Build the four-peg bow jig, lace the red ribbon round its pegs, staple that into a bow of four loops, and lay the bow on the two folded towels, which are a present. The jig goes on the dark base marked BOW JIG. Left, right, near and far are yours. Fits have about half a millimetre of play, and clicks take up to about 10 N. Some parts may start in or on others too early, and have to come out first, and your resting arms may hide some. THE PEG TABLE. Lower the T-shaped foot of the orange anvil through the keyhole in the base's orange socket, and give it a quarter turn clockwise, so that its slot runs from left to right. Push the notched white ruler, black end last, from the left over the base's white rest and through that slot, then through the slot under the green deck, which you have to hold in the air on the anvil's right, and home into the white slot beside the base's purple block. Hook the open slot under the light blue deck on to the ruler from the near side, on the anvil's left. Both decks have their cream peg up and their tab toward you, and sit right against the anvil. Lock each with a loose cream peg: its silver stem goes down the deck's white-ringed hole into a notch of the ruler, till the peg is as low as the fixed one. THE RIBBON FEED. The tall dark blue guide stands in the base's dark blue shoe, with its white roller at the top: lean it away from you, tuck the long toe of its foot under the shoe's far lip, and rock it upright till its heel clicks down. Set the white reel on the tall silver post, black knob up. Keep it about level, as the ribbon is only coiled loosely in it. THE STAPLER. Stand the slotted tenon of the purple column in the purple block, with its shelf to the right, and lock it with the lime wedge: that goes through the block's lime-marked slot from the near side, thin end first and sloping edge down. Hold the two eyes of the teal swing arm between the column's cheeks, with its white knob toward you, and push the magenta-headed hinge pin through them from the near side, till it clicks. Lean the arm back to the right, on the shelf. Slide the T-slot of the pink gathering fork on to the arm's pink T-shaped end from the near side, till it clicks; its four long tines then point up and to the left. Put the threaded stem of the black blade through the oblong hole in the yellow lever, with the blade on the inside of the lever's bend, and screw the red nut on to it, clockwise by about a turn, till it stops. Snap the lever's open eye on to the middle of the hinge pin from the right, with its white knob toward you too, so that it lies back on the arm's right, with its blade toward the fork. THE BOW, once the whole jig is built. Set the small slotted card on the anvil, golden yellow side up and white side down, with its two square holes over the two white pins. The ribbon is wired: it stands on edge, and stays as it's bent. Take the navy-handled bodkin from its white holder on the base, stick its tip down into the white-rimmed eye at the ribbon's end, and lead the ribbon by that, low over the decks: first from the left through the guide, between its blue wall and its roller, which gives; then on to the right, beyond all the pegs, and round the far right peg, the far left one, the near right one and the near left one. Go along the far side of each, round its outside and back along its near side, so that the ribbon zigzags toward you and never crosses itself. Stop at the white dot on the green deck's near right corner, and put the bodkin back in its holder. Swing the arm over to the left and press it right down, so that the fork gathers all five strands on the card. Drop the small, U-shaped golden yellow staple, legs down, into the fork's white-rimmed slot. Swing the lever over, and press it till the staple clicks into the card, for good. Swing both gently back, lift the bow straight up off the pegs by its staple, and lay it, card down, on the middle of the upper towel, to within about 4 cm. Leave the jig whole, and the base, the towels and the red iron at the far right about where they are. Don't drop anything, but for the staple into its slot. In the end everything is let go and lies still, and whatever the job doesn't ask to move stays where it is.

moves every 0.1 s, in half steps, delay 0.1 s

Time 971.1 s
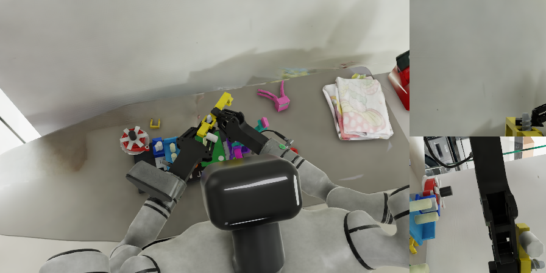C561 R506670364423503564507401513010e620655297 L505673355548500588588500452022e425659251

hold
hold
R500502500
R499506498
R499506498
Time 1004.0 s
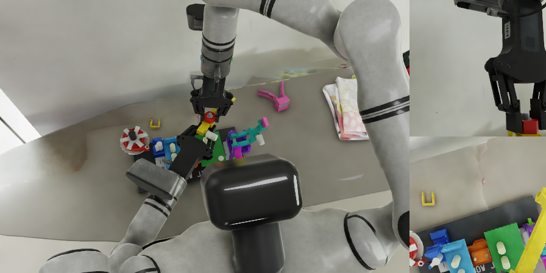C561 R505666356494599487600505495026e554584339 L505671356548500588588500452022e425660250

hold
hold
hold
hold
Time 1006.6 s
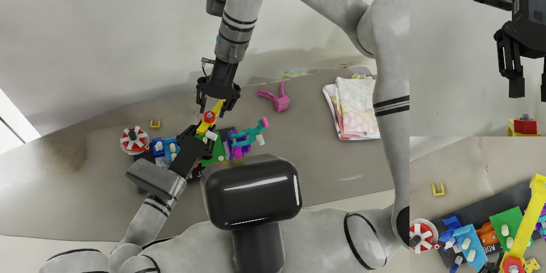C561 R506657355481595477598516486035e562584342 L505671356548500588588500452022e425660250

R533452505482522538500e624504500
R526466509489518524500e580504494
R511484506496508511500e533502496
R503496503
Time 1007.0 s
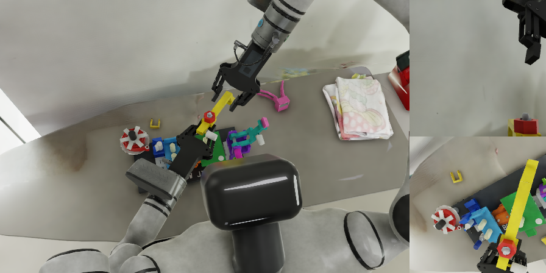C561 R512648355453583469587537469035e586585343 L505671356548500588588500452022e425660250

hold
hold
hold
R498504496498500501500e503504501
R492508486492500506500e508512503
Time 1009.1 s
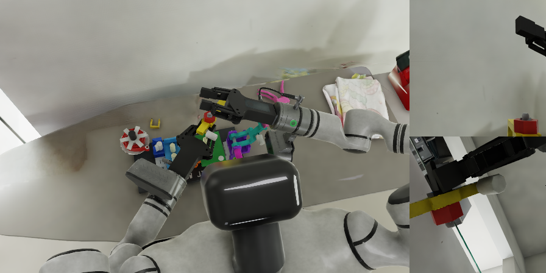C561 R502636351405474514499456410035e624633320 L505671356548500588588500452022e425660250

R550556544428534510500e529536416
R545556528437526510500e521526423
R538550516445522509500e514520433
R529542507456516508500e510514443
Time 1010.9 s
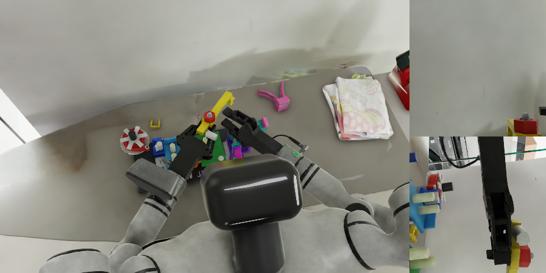C561 R513668359425503566504401510035e623653281 L505671356548500588588500452022e425660250

hold
hold
hold
hold
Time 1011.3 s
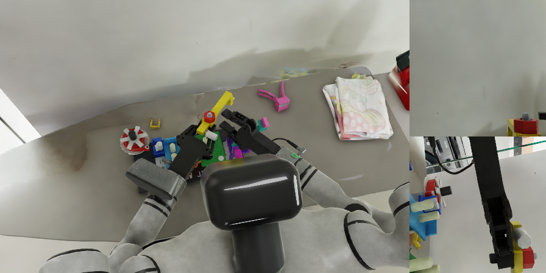C561 R513669359425505567507401515035e621655279 L505671356548500588588500452022e425660250

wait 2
R495500504501500502491
R490500507503500501491
R486498508502500499495
R488498507
R492498506
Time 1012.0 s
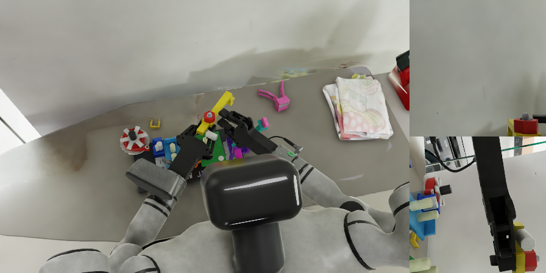C561 R511668360426504567507401513027e619657279 L505671356548500588588500452022e425660250

R492500506
R492502508
R492502508e494506507
R493502505e494506507
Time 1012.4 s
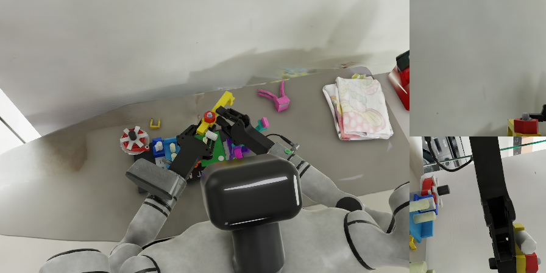C561 R509668361426504567507401514027e616659278 L505671356548500588588500452022e425660250

R492500506
R492500506
R492500506
R492500506
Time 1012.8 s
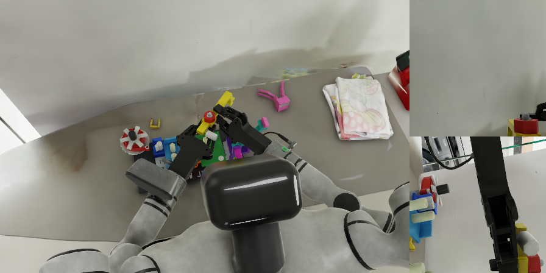C561 R508668363426504567507401514027e615661278 L505671356548500588588500452022e425660250

R492500506500498500500
R492500506
R494500502e487508490
Re487508486
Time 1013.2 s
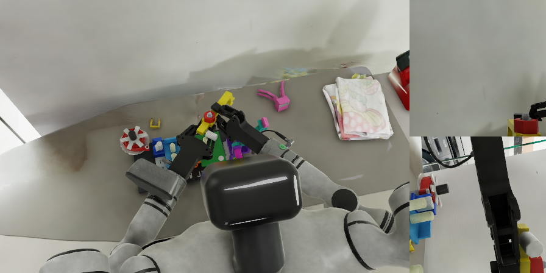C561 R507669364425504566507401514027e614662279 L505671356548500588588500452022e425660250

R500502500500500500473
R500500500500500500473
R500500500500500500485
R500500500500500500492
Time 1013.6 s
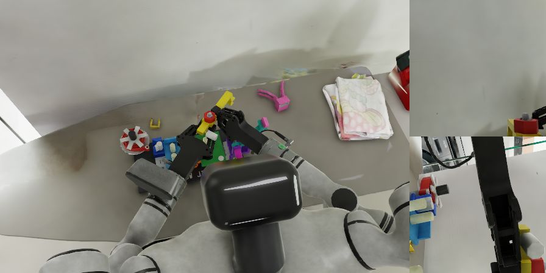C561 R506668364425504566507401514010e612662277 L505671356548500588588500452022e425660250

R500500500500500500492
R500500500500500500492
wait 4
L500502500500500500514
L500500500500500500512
L500500500500500500510
hold
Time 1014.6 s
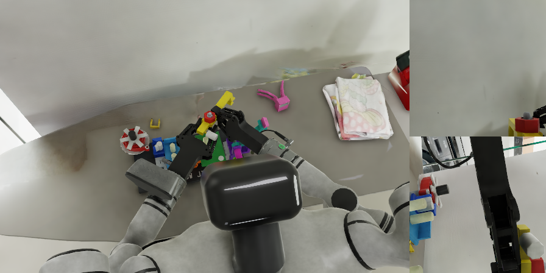C561 R506668364425504566507401513010e612662277 L505671356547500588588500453031e425660250

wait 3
L490508478
L481516462
L473520464
L482512479
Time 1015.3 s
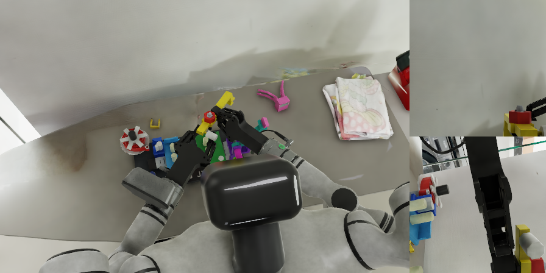C561 R506668364425504566507401514010e612662277 L503672351548500588588499452032e422657249

L486510482
L487510480
L485510480e499490477
L487508486e502494475
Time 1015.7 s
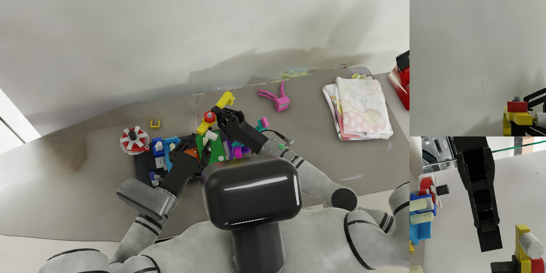C561 R506668364425504566507401514010e612662277 L501674347548499588588499452032e420654247

L490510487
L492508486
L492506486
L491506489
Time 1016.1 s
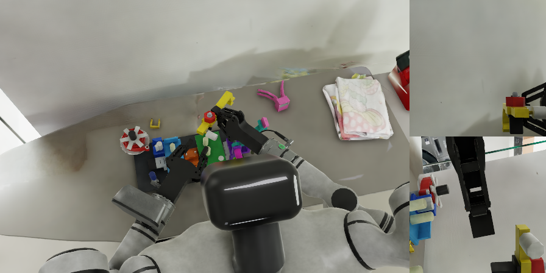C561 R506668364425504566507401514010e612662277 L499675344548500588588500452032e420653244

L492506491e505498481
L496506495e507500482
L497506499
hold
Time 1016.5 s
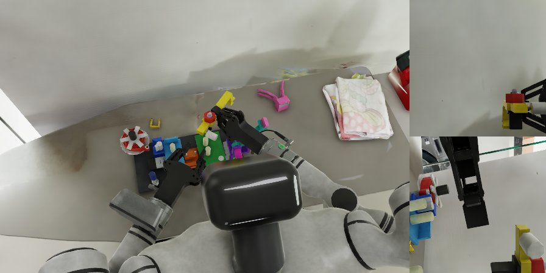C561 R506668364425504566507401514010e612662277 L498676343548500588588500452032e420652241

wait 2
L500500500e497498503
L500500496497506499500e483488512
L501502493494516501500e467472525
L499504492493522503500e451454539
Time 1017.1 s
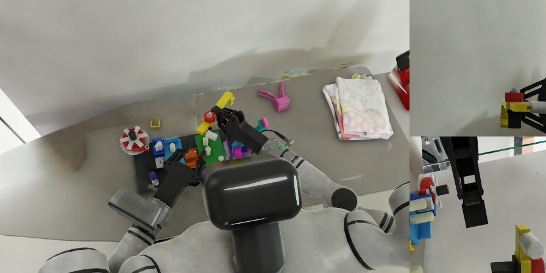C561 R506668364425504566507401514010e612662277 L498676342549500587587498451032e419651242

L496504491489524505500e445440550
L492502491486526508500e442424558
L482500495483526512500e445406563
L474498500482524514500e452392565
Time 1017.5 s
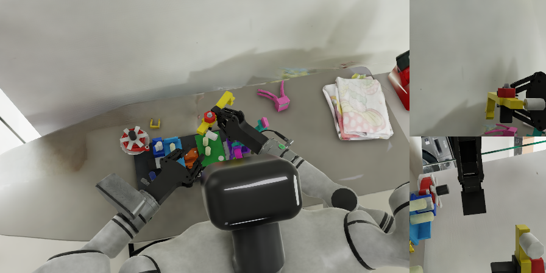C561 R506668364425504566507401514010e612662277 L497676341564510576577494436032e408637253

L466490506481520517500e464382562
L460480513483516521500e477374553
L455472522485510522500e491372545
L454464529489506520500e505376533
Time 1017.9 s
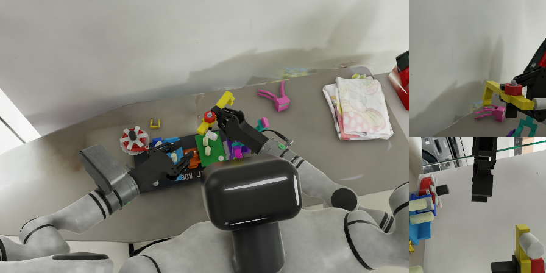C561 R506668364425504566507401514010e612662277 L491673342572526565569490428032e401614264

L456458530491502519500e515384520
L460452528494498520500e522394506
L465452526496496517500e524410496
L471456524499494513500e525430491
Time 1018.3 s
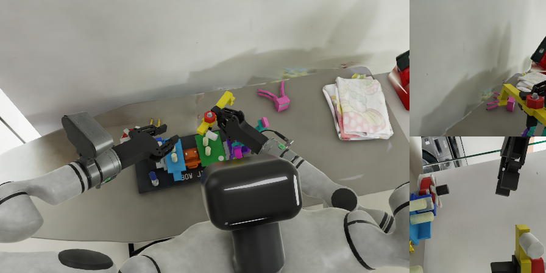C561 R506668364425504566507401514010e612662277 L483665348568539562570492429032e404593268

L479466518500494509500e519450489
L487478510500496504500e512470493
L493490505e506486498
hold
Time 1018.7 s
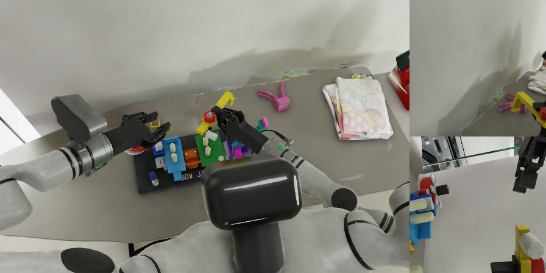C561 R506668364425504566507401514010e612662277 L480659351564543564572496431032e407584267

hold
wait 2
L498502501e500498500
L490508507498498505500e501500502
L477518517498494510500e499500503
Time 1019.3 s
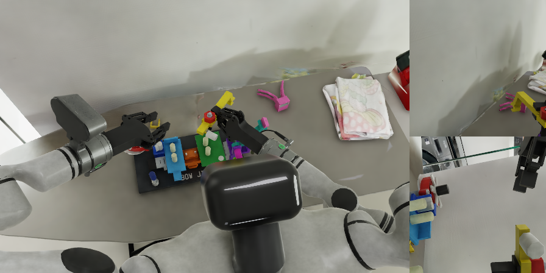C561 R506668364425504566507401514010e612662277 L479659351563544564572496431032e407583267

L465528524496492515500e500502504
L455538528492488517500e499506507
L447540529494488520500e498506510
L438544529489486520500e498506510
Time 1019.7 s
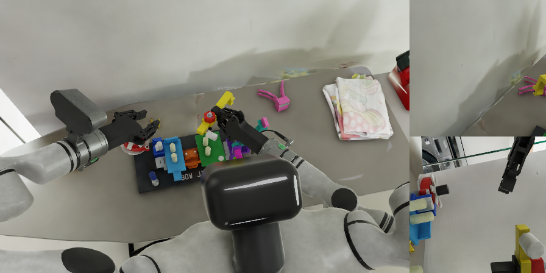C561 R506668364425504566507401514010e612662277 L473664355556551566576501435032e407584268

L432544529486484523500e498508512
L428546525485484526500e497508514
L426548515483484525500e497510514
L426546506479482522500e497512512
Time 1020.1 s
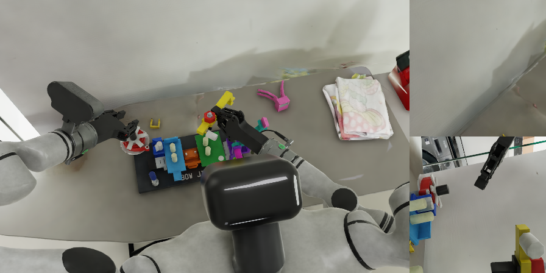C561 R506668364425504566507401514010e612662277 L457674361536567565582511444032e407585271

L428544494476480519500e497512514
L431540486474484520500e498510516
L441534475473486518500e499510518
L449532463470486515500e499510518
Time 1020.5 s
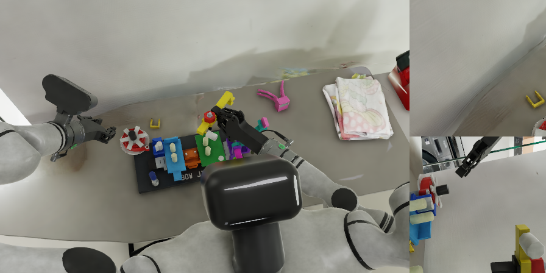C561 R506668364425504566507401514010e612662277 L443682360519580558586515452032e407587273

L459526455469490514500e500510520
L469520448468492512500e502510519
L477514442467494510500e502508519
L486508438468496507500e502508519
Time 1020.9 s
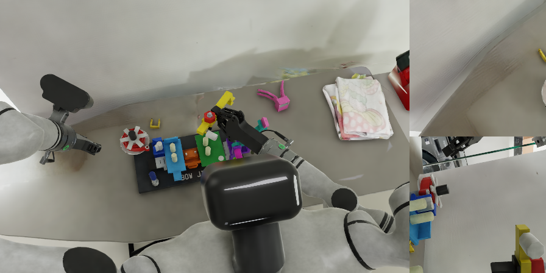C561 R506668364425504566507401514010e612662277 L433687351505592540589514456032e407588276

L494504437469498505500e501508517
L499498437471500504500e502508514
L504494439472500501500e502506514
L507492445474502500500e501506513
